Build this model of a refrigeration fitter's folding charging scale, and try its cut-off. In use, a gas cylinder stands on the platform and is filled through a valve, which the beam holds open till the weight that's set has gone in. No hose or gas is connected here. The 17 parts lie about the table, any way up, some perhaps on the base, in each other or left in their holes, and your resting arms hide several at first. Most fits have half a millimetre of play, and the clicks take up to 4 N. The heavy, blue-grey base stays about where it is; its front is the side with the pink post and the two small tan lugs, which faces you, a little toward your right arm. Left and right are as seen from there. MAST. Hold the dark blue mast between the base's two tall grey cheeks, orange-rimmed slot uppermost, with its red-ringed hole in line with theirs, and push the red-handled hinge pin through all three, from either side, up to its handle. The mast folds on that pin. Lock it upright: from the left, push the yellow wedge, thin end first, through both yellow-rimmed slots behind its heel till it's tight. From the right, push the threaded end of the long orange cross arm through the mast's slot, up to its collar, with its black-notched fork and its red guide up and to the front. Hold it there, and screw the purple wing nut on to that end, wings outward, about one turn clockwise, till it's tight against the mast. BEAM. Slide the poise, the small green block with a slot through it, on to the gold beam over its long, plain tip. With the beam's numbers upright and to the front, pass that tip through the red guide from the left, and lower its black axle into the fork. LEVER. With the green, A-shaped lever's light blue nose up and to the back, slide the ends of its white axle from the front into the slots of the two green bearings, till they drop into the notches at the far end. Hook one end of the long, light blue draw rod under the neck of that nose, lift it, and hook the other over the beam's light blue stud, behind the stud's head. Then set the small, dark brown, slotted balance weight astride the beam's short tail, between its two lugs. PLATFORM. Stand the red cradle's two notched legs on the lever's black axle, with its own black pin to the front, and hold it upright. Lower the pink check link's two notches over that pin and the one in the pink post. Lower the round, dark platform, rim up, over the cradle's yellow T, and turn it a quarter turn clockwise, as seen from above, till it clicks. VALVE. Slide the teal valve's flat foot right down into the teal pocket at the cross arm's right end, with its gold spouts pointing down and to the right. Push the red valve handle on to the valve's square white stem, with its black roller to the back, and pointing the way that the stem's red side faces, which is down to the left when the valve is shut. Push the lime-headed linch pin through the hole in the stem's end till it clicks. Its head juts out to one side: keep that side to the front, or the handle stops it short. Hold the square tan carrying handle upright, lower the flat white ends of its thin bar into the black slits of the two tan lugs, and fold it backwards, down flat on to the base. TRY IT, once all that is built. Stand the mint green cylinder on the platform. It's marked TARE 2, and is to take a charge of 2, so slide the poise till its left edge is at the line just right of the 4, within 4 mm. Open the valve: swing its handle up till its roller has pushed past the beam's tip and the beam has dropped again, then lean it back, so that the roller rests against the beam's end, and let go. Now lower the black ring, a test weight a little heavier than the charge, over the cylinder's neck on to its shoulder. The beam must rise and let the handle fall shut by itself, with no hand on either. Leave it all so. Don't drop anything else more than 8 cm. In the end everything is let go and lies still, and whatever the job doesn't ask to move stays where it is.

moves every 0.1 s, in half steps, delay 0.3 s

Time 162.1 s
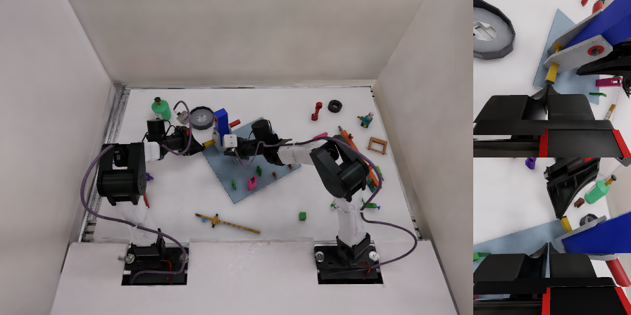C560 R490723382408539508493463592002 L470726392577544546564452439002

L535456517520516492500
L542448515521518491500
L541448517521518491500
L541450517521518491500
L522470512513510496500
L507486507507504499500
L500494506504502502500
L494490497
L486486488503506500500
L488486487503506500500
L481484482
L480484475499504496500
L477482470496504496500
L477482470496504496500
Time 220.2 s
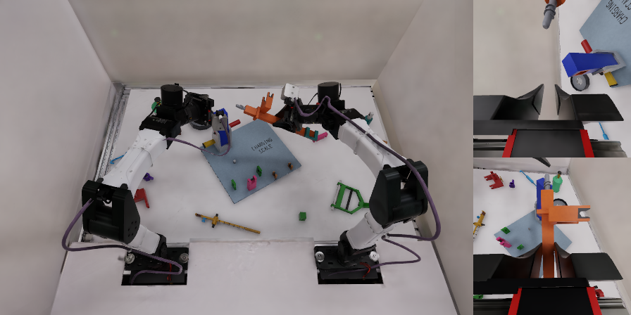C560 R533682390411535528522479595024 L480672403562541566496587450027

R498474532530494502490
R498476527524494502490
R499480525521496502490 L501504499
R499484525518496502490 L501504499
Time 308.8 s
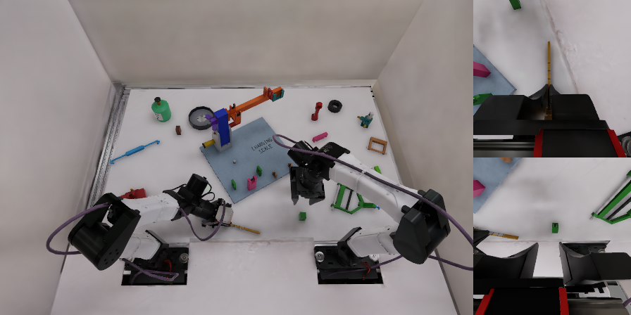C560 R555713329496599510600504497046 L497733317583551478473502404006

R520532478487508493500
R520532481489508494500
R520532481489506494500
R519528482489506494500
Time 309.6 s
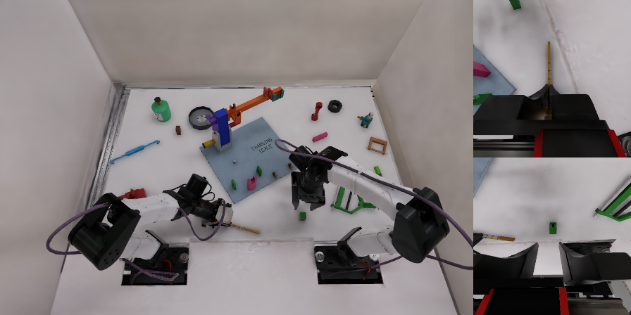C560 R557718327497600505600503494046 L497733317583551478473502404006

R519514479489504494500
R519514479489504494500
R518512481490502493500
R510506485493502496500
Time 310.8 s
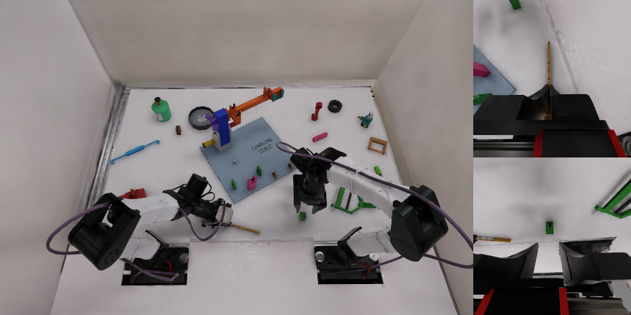C560 R559720325499600500600501492046 L497733317583551478473502404006

R493534513507492504500
R493534513507492504500
R491534517507492504500
R490530518507494504500
R491524517507494504500
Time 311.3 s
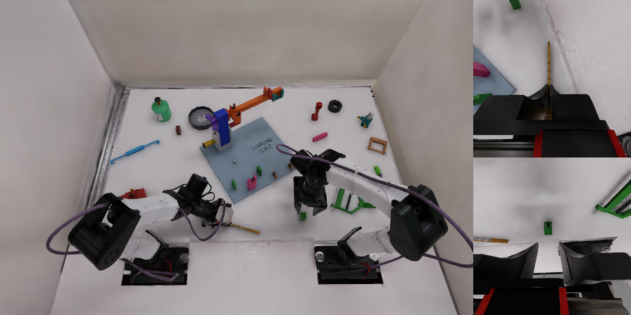C560 R560724324500600499600500492046 L497733317583551478473502404006

R493524513506494503500
R493522513507494504500
R493520513507496504500
R494520511506496503500
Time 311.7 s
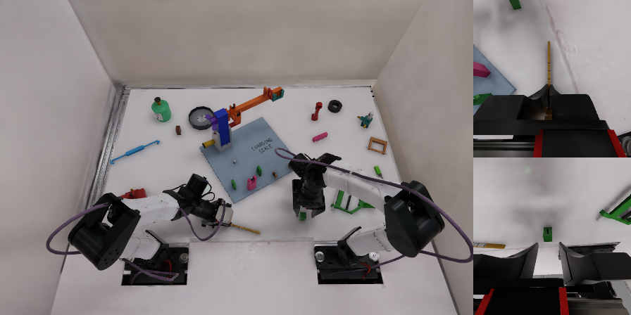C560 R559727324500600499600500492046 L497733317583551478473502404006

R493516513506496503500
R493514513506496503500
R497516508504496502500
R500516506
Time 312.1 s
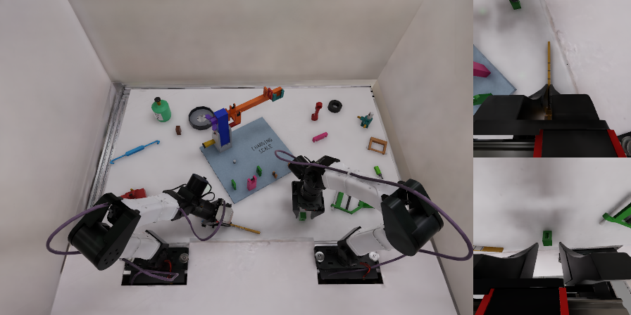C560 R559730324500600499600500492046 L497733317583551478473502404006

R498514507
R497508508504496502500
R494504511504496502500
R494502511504496502500
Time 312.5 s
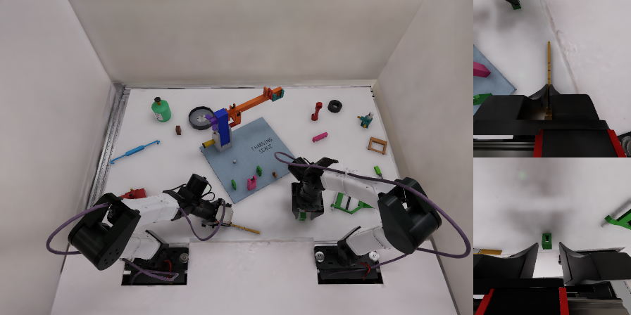C560 R560733324500600498600499492046 L497733317583551478473502404006

R494500511506496503500
R494498511506496503500
R494498511506496503500
R497498508504496502500
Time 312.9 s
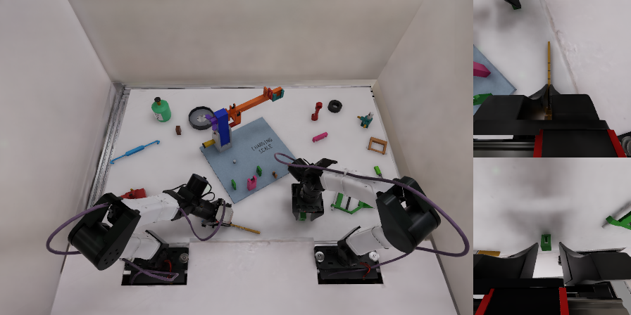C560 R560733323501600498600499492046 L497733317583551478473502404006

R498498507
R498498504
hold
hold
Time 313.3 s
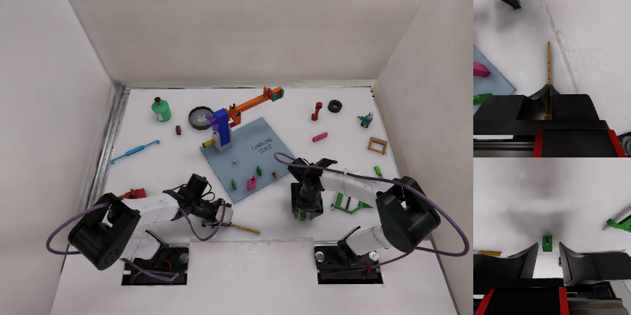C560 R559734324500600499600500494046 L497733317583551478473502404006

hold
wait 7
R500498503500500500460
R499498501500500500460
R499498501500500500467
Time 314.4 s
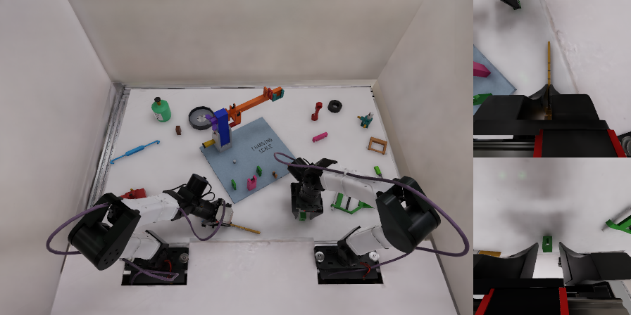C560 R560734325500600500600500494046 L497733317583551478473502404006

R500498500500500500481
R500498500500500500481
R500500500500500500481
hold
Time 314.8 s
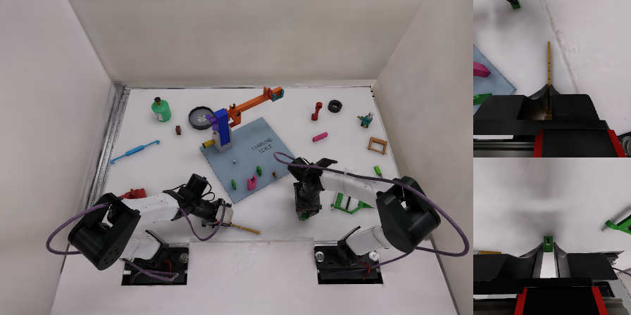C560 R559733325500600500600500494020 L497733317583551478473502404006

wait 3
L493482496496498507494
L486464491491494514494
L490440512499488520494
L502422542512484522494
L510424557518484519494
L510426560522482518494
L505428558522480518494
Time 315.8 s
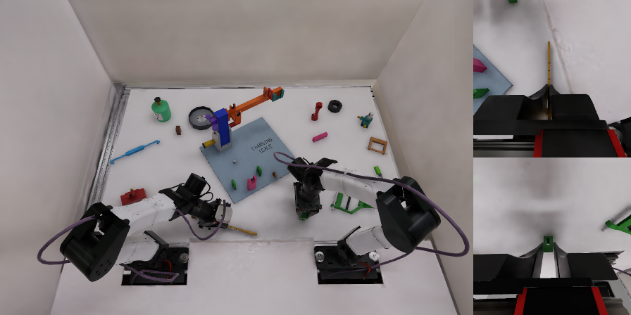C560 R559733325500600500600500494020 L495729316580556479476497403006

L508416561526478516494
L511422556525482509494
L512418557528480506494
L510416554528480504494
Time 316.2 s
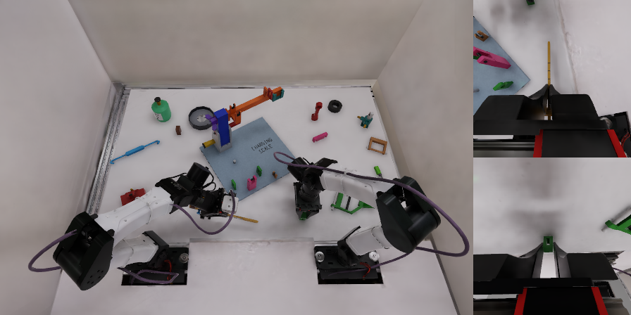C560 R559733325500600500600500494020 L495719322575566489483503401006

L512400560532478502494
L515404557533480500494
R506472495499496499490 L524394566535478497494
R510446490497490497490 L529386574538474497494
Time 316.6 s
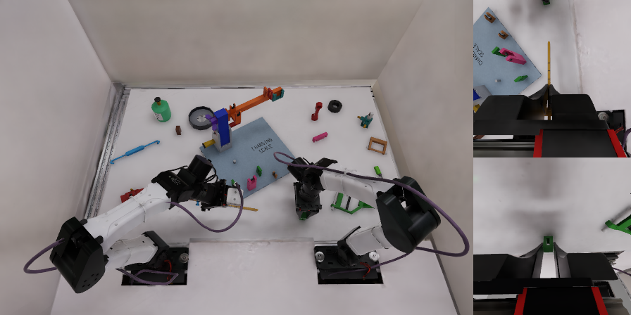C560 R559733325500600500600500494020 L496709328570571502491512401006

R521436499503476500490 L541382585540474493494
R532442505507464504490 L551386589540474487494
R535466500504466502490 L545416573533478488494
R552472506509462495490 L547428571530480488494
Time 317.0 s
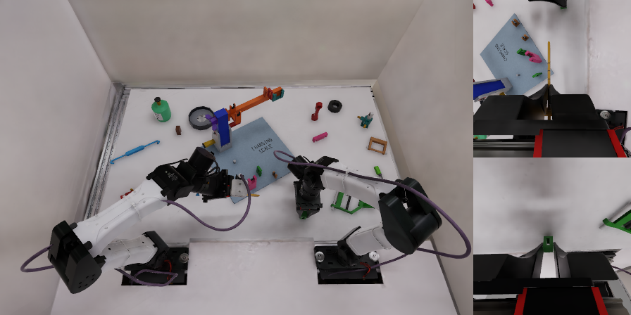C560 R559728326499600502600501498020 L498696335568571517499525403006

R559468516514456492490 L556422577532480484494
R561454536521466491490 L564416583532480481494
R556440551526480492490 L566414581533480480494
R546440555524490494490 L563418575532482478494
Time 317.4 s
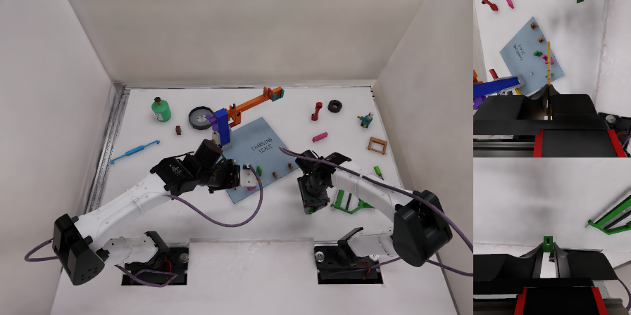C560 R564723327497600506599502512020 L501693340564572526504530405006

R521448557520510503490 L567418574533480477494
R501456554514524512490 L573416580535480476494
R486458558508536520490 L581416583536478474494
R474460563506544527490 L585414587536476471494
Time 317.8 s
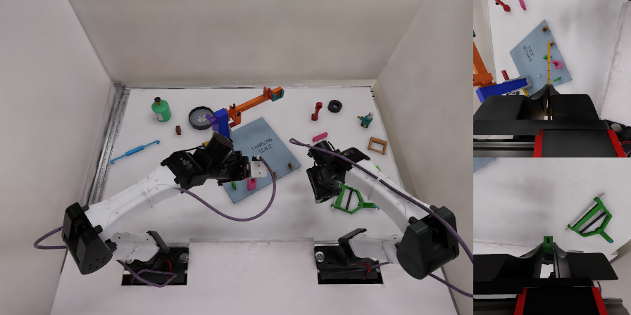C560 R571715335498598518598498519020 L506690346562571534510536407006

R470462564503550533490 L587414589538474470494
R466462563502552534490 L591414590539470466494
R464460567502552537490 L598420592541468464494
R464458570503552538490 L605426591542466463494
